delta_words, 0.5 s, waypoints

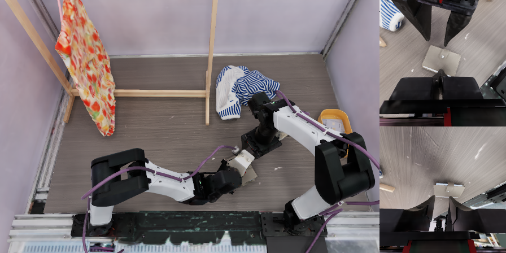R 182 888 401, -1 100 3, 48 3 -88, 40. L 131 914 337, 58 52 63, 73 2 -69, 0. Camera 960, -2 87 50, 100 3 0

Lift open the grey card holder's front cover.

R right 3 down 9 near 12 tipnear 2 close 1 L right 5 up 9 away 6 tipaway 1 ccw 2 tipright 3
